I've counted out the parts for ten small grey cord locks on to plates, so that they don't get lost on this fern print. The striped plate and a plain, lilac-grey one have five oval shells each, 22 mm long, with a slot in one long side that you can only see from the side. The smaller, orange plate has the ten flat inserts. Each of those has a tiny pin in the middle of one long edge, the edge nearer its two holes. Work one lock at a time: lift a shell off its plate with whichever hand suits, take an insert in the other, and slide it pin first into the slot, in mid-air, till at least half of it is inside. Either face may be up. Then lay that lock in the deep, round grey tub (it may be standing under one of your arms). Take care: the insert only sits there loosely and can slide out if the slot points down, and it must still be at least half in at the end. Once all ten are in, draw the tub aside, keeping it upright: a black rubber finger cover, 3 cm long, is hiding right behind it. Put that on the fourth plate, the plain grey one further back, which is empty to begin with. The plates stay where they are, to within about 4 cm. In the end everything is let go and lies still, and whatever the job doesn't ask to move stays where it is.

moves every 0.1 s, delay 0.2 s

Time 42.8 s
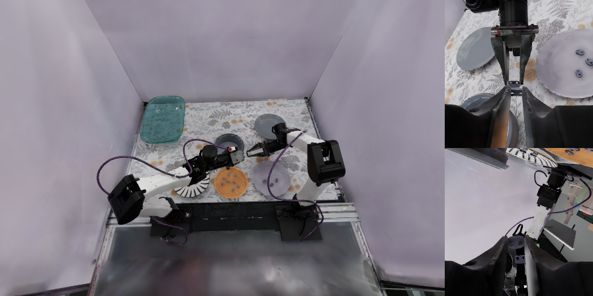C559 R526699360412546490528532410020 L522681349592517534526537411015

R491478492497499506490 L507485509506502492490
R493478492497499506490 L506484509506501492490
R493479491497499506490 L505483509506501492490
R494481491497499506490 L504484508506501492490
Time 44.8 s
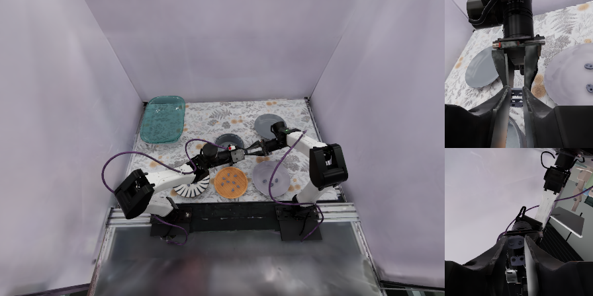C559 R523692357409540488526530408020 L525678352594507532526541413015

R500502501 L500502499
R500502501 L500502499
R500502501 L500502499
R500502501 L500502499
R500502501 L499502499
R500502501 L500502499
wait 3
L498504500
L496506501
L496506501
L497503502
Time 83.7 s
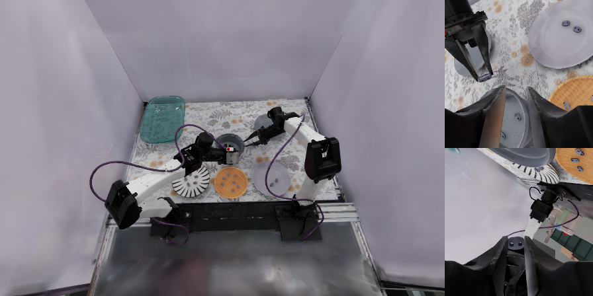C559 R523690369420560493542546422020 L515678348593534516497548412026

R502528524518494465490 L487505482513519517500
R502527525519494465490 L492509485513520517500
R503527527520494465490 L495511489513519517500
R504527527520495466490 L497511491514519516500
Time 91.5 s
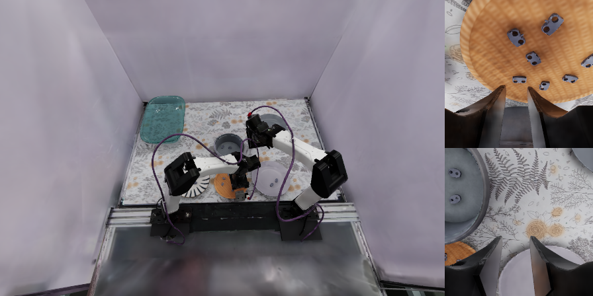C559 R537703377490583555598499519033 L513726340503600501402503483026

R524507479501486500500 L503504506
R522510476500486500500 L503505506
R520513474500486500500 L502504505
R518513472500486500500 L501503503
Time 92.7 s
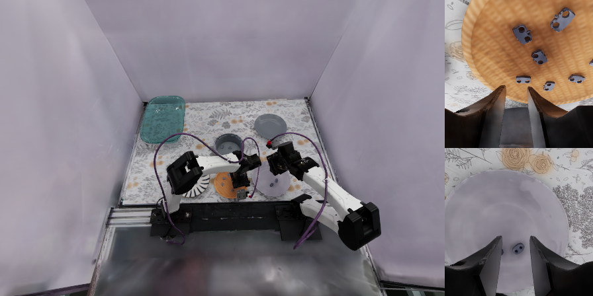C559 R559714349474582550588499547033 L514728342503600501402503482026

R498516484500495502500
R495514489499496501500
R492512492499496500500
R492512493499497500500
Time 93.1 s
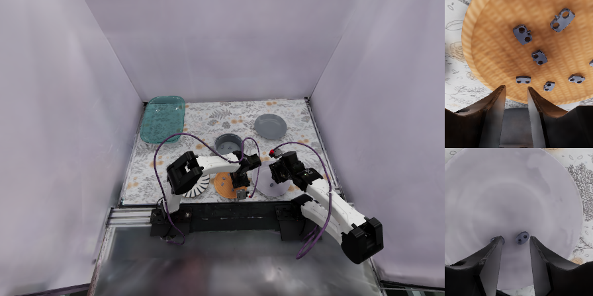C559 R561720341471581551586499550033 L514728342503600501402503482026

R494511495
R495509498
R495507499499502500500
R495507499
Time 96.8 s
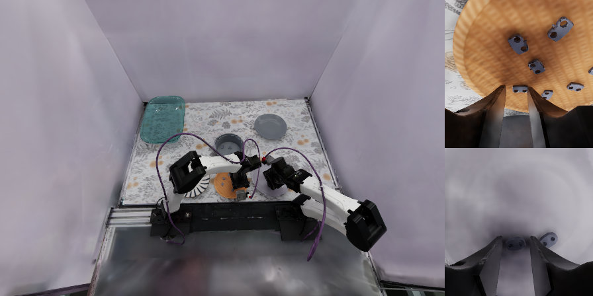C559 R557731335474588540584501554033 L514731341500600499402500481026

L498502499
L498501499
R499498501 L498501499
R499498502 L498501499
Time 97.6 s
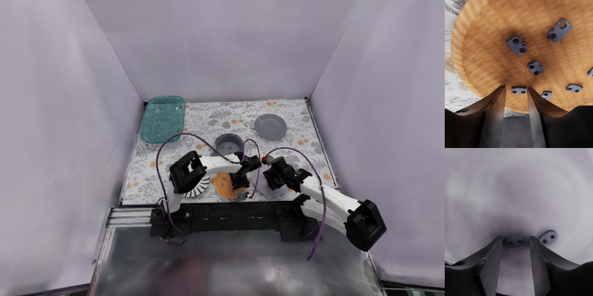C559 R558730334474588539584501554033 L513731341499600499402499480026

hold
hold
R500501501500500500468 L500499500
R500501501500500500468 L500500499
R500501500500500500480
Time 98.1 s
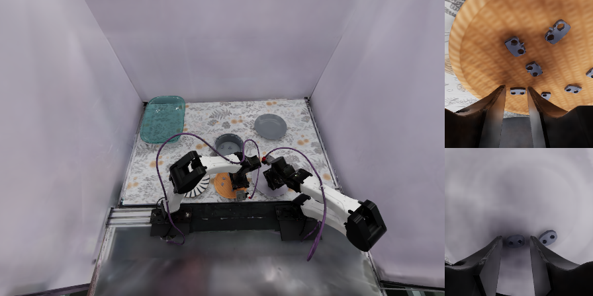C559 R558730334474588539584501554027 L513731341499600499402499480026

R499501500500500500481 L500500500500501501500
R499499501501500501481 L499501500
R499496502503500502490
R499496502503500502490
R499497501502500502490
hold
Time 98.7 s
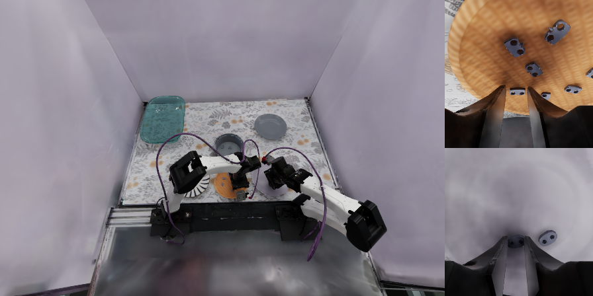C559 R557730334474588540584501554020 L513731341499600499402499480026

R501502499
R500502499
R500502499
R500502499
R500502499
R500502499
R501502499
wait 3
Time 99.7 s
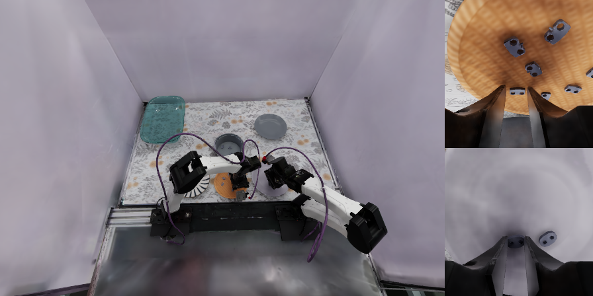C559 R557729335472587541584501554020 L513732341499600500402499480026

R501502500
R501502499
R501502499
R501502499
R501502499
R501502499
R501501499
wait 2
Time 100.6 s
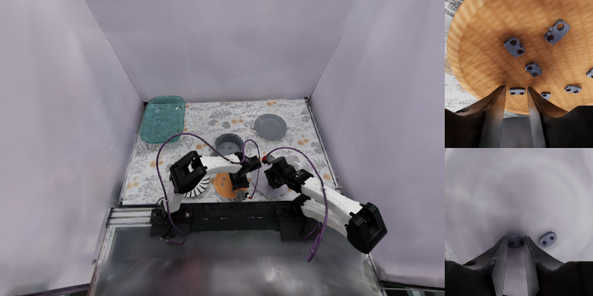C559 R557729335472587541584502554020 L513731341498600499402498481026

hold
L500501500500500500474
L500501500500500500474
L500501499500499500484
L500501499500499500486
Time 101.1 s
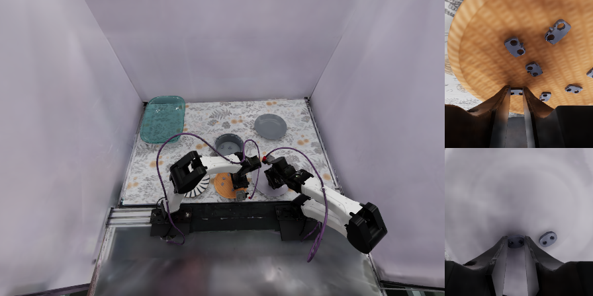C559 R557729335472587541584502554020 L513732341498600500402498481016

R499490500495504503490 L500491500498496495486
R498479501489508505490 L501481501497492490486
R496471503483511508490 L502474500495488485490
R490465506481513511490 L504467499494485480490
R488469502478514513490 L508460502495482476490
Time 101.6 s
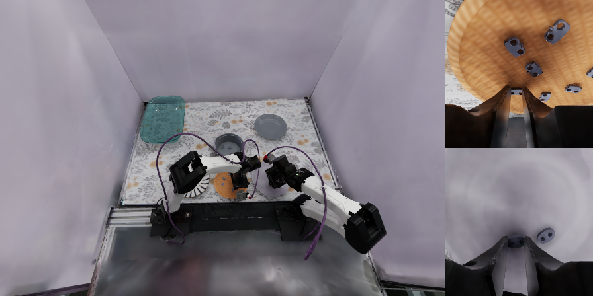C559 R558727335473588538587505550020 L512731341499600498402499480015

R488473497476514513490 L513457505496481473490
R487471497476515514490 L515458505496481472490
R485469498476515514490 L515460505495481473490
R485469498475515514490 L515460505495481473490
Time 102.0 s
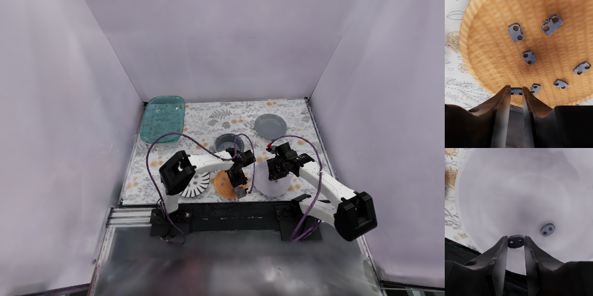C559 R556720338469592525592522533020 L511725340514599493407511466015

R484469498475515514490 L516459506495481472490
R484469498475515514490 L516458506495481471490
R484469497474516514490 L517456507495481471490
R484468498474516515490 L518455507496481471490
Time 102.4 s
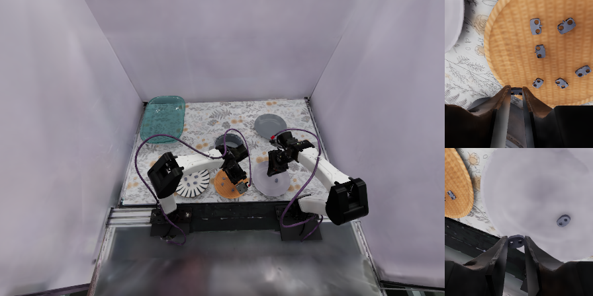C559 R553713341462592511592537512020 L512718341532594492417524450015

R484467498474516515490 L518455507496481471490
R483467499474516515490 L517455507496482471490
R482467499474516515490 L517453509496482470490
R480467501473516515490 L518451510496482470490
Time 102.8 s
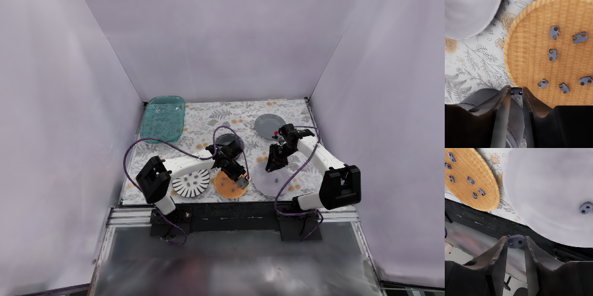C559 R550706343453588498588547489020 L513712341550586494432535436015

R480467502473517515490 L518450510496482469490
R479467504473517515490 L518449509497482469490
R479468506473517515490 L517449509497482469490
R477470507472517515490 L516447510497482469490
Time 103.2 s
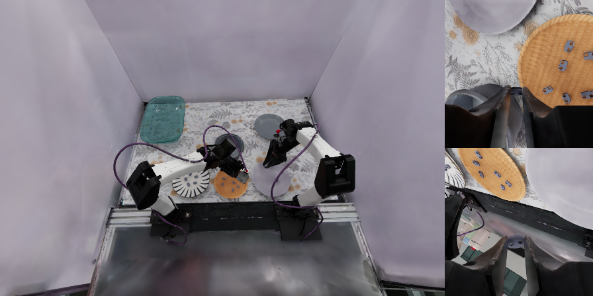C559 R546701346442581488579551466020 L515705342566576500451543424015

R476473510472518515490 L516445512497482469490
R475477511472518515490 L515444513497481468490
R475480514472518515490 L515443513498481468490
R476485516473519515490 L514443513498481468490
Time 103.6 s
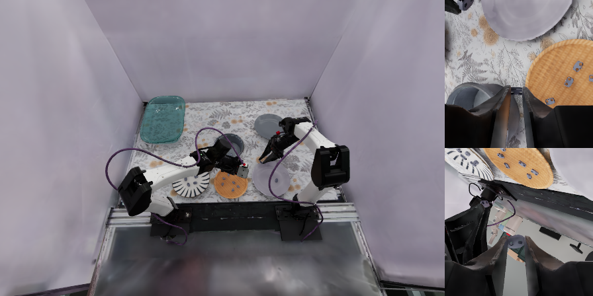C559 R542697349433572482568549446020 L517700343576564507470545416015

R476489519474519516490 L513442515499481468490
R475491519475519516490 L513441516500481469490
R474494516473518516490 L513441516500482470490
R480494509478513513490 L511447513502486475490
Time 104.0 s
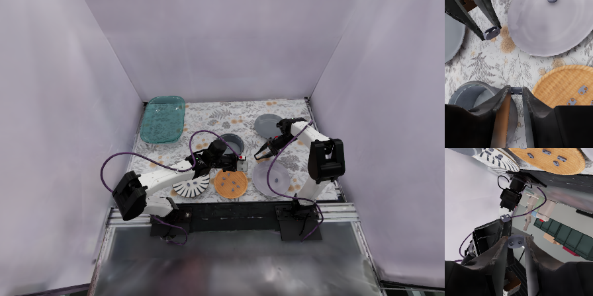C559 R535696354422559479551540424020 L519692345586548519495543410015

R480492508481511512490 L510450513503488477490
R479489506483509511490 L508454512503490479490
R480489503485507510490 L507457512504491481490
R481487499488505508490 L507462512504493484490
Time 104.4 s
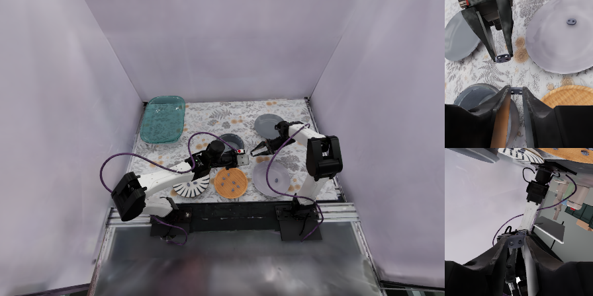C559 R532698358415550482537531412020 L521688348588539528511541409015

R484486497491503506490 L507468511504495486490
R486484496493501505490 L507471511504496488490
R487481493495500505490 L508475511505497488490
R489479492497500505490 L508475511505498488490
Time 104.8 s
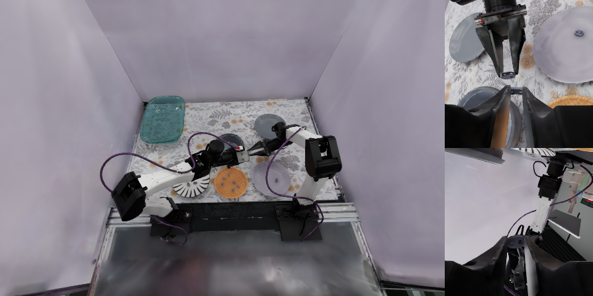C559 R527698360412545483530523407020 L522685350589533532518539410015

R489477490497500505490 L508475510506498488490
R491479490497499505490 L506474509505498489490
R492482490497499505490 L505473508505498489490
R494485491496499505490 L503473507505498489490
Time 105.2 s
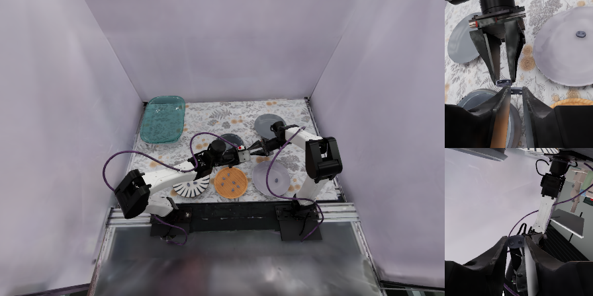C559 R525696360412544483529522407020 L524686351589533532518539410015

R494486492497499505490 L503471507505498489490
R494485491497499505490 L503472506505498489490
R494485491497498505490 L502473506505498489490
R495487492497498504490 L502474506505498490490
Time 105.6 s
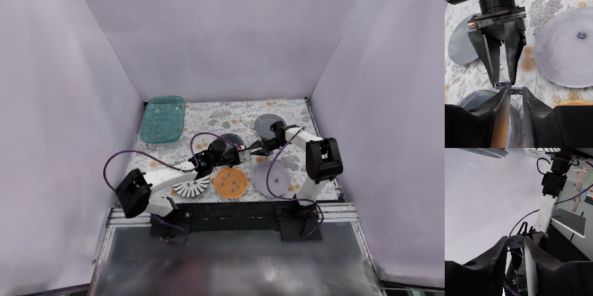C559 R525696359412544484528522407020 L524686351589532532519539410015

R498491495498499503490 L501477505504498492490
R500496498 L501480503504499493490
R500498499 L500485501503499495490
L500491501502499497490
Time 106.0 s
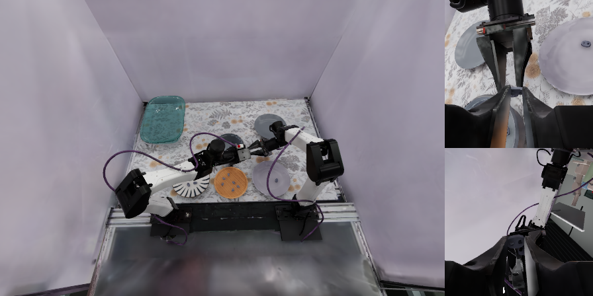C559 R523693358410540482529522407020 L525683353590527534522540411015

hold
L499504501
L499505500
L499505500
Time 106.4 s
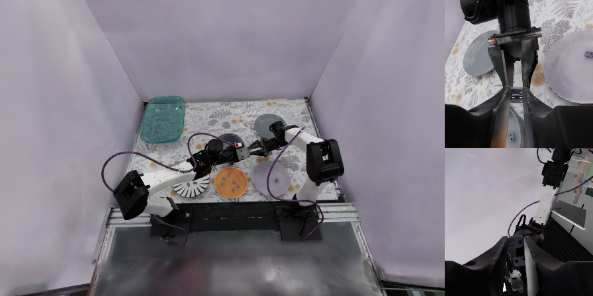C559 R523692357410539482528522407020 L525678353591521535524541412015

L500504500
L500503500
L500503500
L500503500
L500503500
L500503499
L500503499
L500503499
L500503500
L500502499
hold
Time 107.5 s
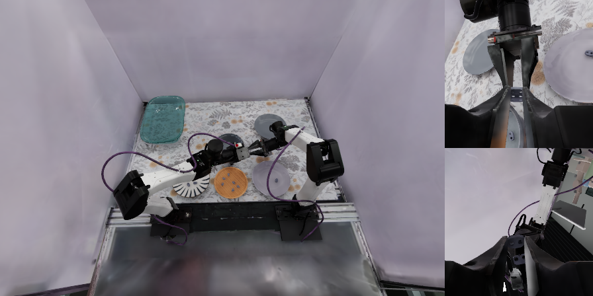C559 R523692357410539482528521407020 L525679353591522535524541412015

hold
hold
hold
hold
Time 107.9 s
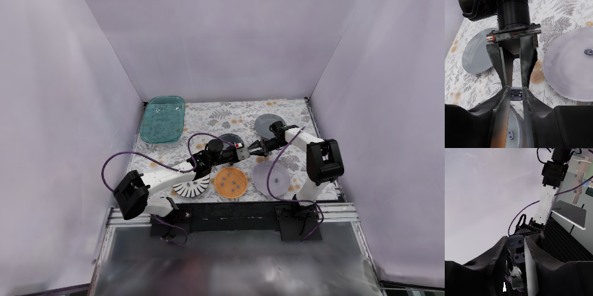C559 R523692357410539482528521407020 L525679353591522535524541412015

L501502501
L501503503
L501505503
L501506504
L500506505
L499503506
L499502506
L500501506
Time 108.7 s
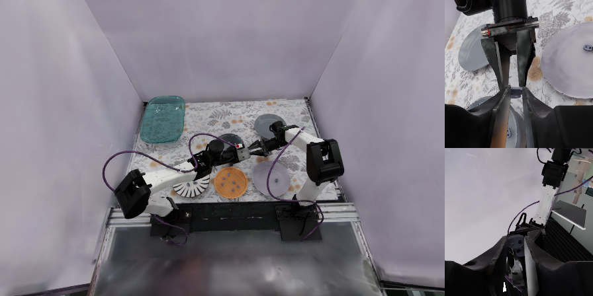C559 R523692357410539482528521407020 L525682353590525535524540411015

L500502505
L500503505
L499503505
L499503505
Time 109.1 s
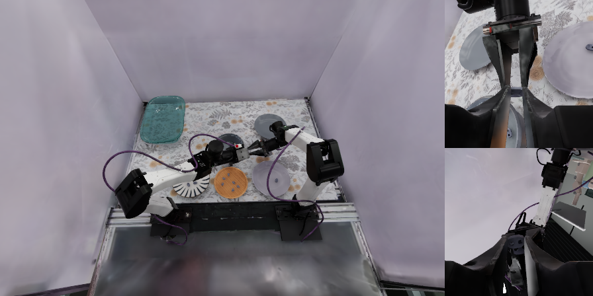C559 R523693357410540482528521407020 L525683354590523536524540412015

L500503504
L500503504
L500503504
L500503503
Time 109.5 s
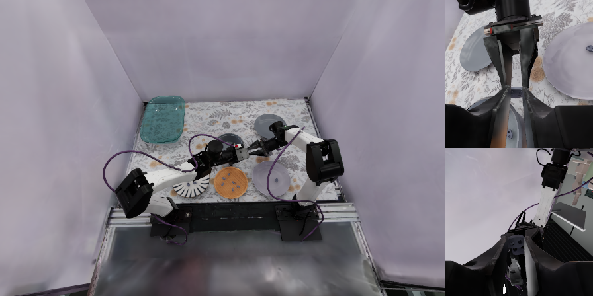C559 R523693357410541482528521407020 L525683354591522536525540412015

L500503503
R500498500 L500503502
R500498500 L499503501
L499502501
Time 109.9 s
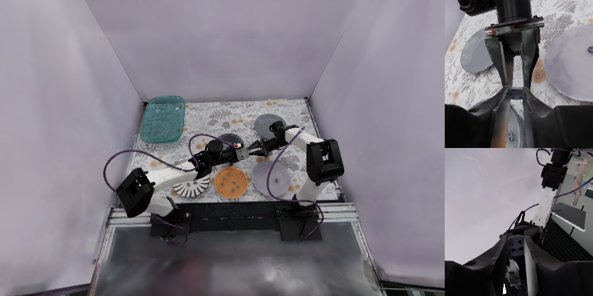C559 R523693357410541482529521407020 L525683355591521535525541412015

R500498500 L500500500
R500498500
R500498500
R500498500
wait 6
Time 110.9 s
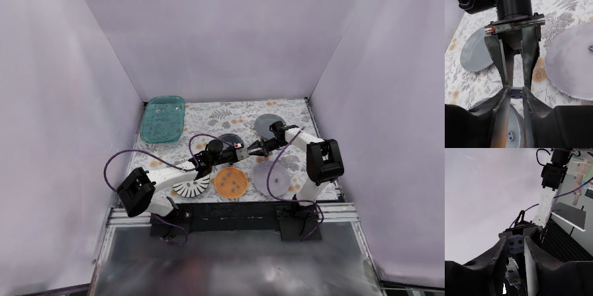C559 R523693357410541482528521407020 L525684355591522535524541412015

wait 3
L500500499499501501514
L500500499499501501512
L499499499499500501511
L498497499
R504501501506495498490 L491497494499501504500
R509502502513490496490 L485497489498501508500
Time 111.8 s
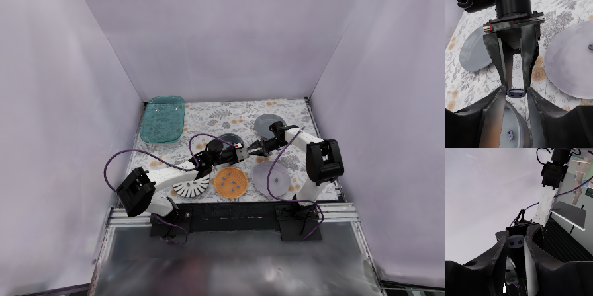C559 R523692357410540482528521407020 L525684355591523535524541412026

R508505511518487493490 L480498486498501511500
R507513521521487490490 L480498485497502513500
R503522523522487487490 L483498486498502513500
R501528521522486484490 L486499487499503513500
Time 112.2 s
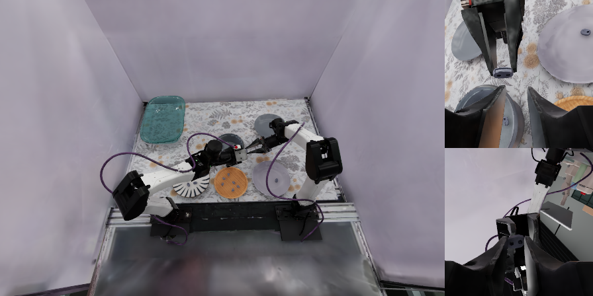C559 R523688359411540479536533413020 L520687352588533533519539410026

R497528519523485483490 L488503487499503514500
R494527518524484483490 L489506487499503515500
R492527516524483482490 L490505488500503514500
R492527516524483482490 L492506489500503514500
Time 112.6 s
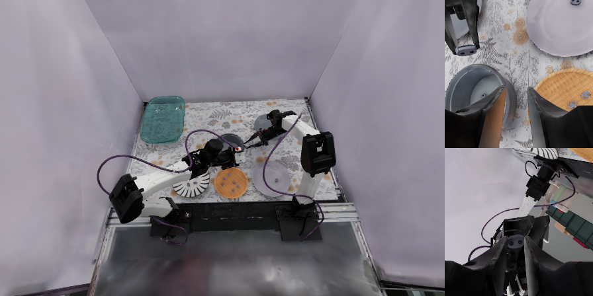C559 R522689366415548479546550426020 L515691349582549530512536408026

R493527518525484482490 L492509490499503514500
R493527519525484482490 L493511491499503515500
R493527520525485482490 L494513491498503515500
R493527521526485482490 L494514491498503515500
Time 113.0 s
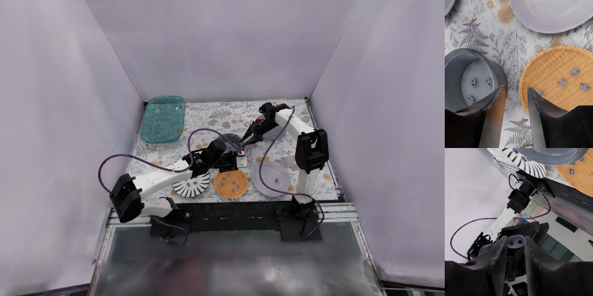C559 R517689369422559479560561448020 L511695345573563526504534406026

R494528523526485482490 L495514491498503515500
R494528524527486483490 L495513492499503515500
R493528526527486483490 L495513492499504515500
R493529527528486483490 L495513493499503515500
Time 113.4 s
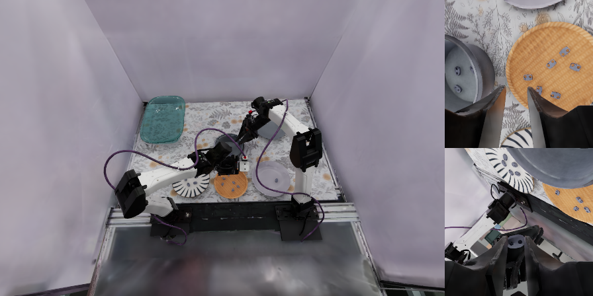C559 R512690373429568482570566472020 L508702341561576521496529405026

R492529530529486484490 L495513493498503514500
R493530531530486484490 L496514493498503514500
R492530533531487484490 L495514493498503514500
R491530536532487485490 L496514492498503515500
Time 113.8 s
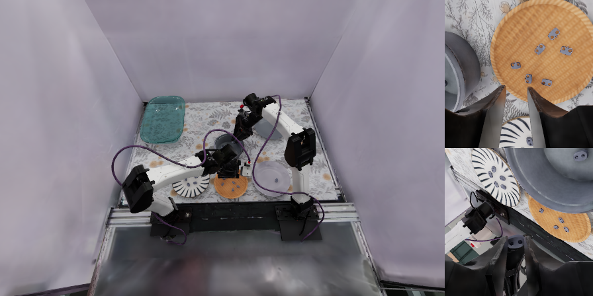C559 R508692376436576487577564498020 L505708339548586516489524404026

R490530538533487486490 L496515492498503515500
R490530540534487487490 L496515493498503515500
R490530540534488487490 L496516493498503515500
R490530540535488487490 L496516494498503515500
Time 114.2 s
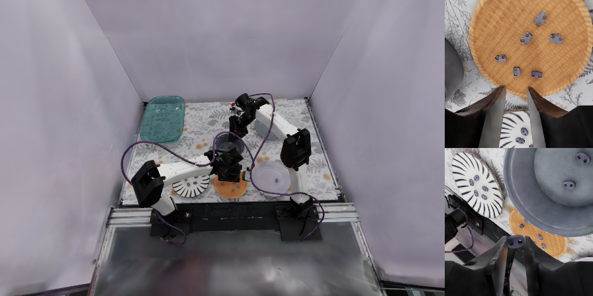C559 R504696378442581494579558521020 L502713336534593511484518403026

R491532539534488487490 L497515494498503514500
R493535536534488487490 L497514495498503513500
R495534535534489487490 L498512496498502511500
R495531534535489487490 L500510497498502508500
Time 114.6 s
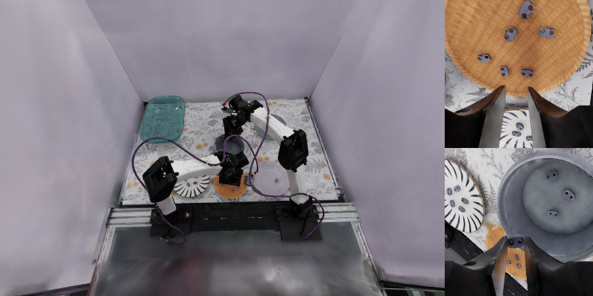C559 R499701383446584507575544549020 L500721334516598506478510403026

R495522534537489489490 L501509497499501506500
R494514535538489491490 L502507498499501504500
R495510529536491493490 L503506498
R494505526534492495490 L504505499499501502500
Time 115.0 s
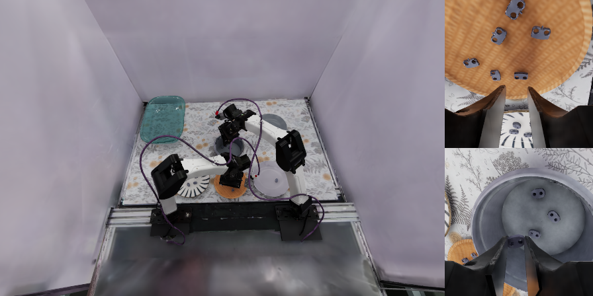C559 R498713384451586515568527568020 L498725333507600503477504403026

R495510523527496496490 L505503499
R495512522522499497490 L505502499
R497510524518502498490 L505501499
R500511523515504498490 L506499500
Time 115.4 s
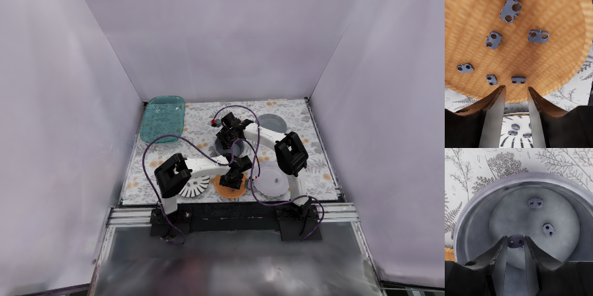C559 R496719383451584523559512580020 L498727332504600501476502403026

R501511522513505497490 L505499499
R501513520512505497490 L505499499
R502512519511505496490 L505499499
R503514518510505496490 L505499500
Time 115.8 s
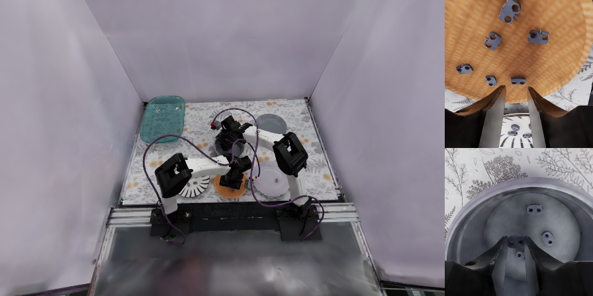C559 R495722384450582526557509581020 L498728332503600501476502403026

R503515517509505495490 L504499501
R504518517508505495490 L503499501
R505518516508506494490
R505521515508506494490
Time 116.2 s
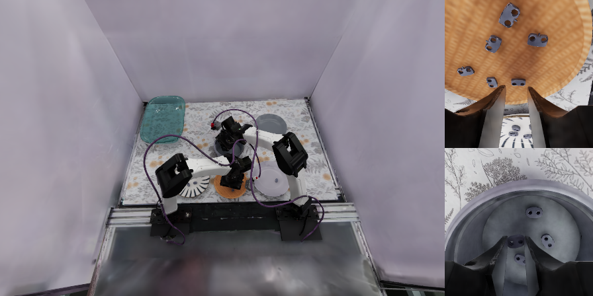C559 R495723384449582527557509582020 L499727332504600501476502403026

R506523514507506494490
R505522515507505494490
R505519516507505494490
R504516516508506494490
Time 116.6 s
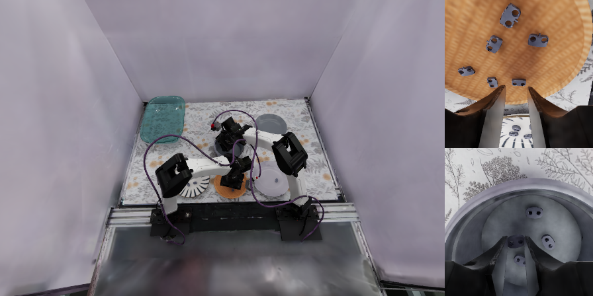C559 R495724384449582527557508582020 L499727332504600502476502403026

R504514516508506495490
R504513516508506495490
R504513516508506495490
R505513515507505495490
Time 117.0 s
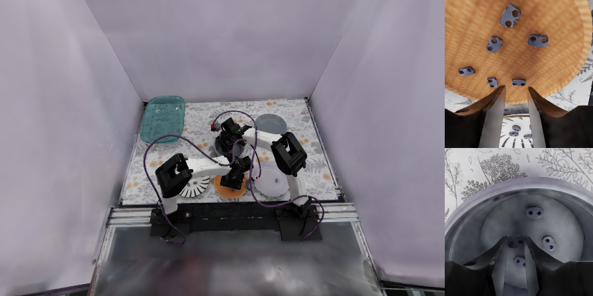C559 R495726384450582527557508582020 L499727332504600502476502403026

R505510512506505496490
R505504510505504497490
R503499508504503498490
R502497505502502499490
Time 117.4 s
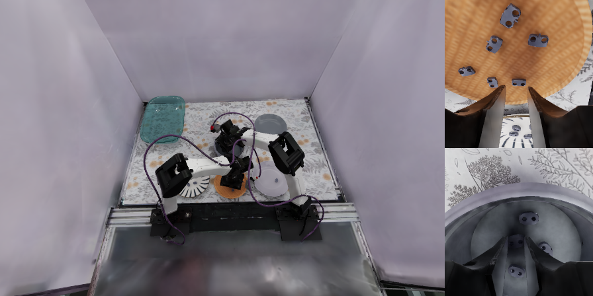C559 R496730386453582531559504580020 L499727332504600502476503403026

R501497503
R500497501
R499497500
R499497500
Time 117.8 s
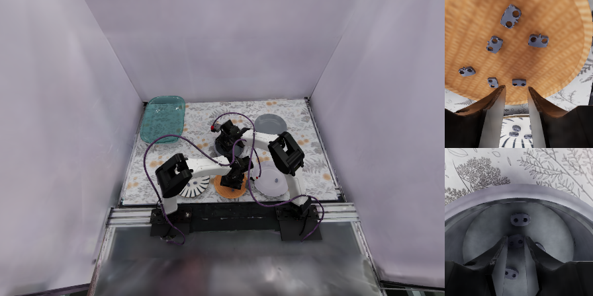C559 R496730388455582535561500579020 L499727332504600502476503403026

R499497500
R499497500
R499497500
R499497501
R499497501
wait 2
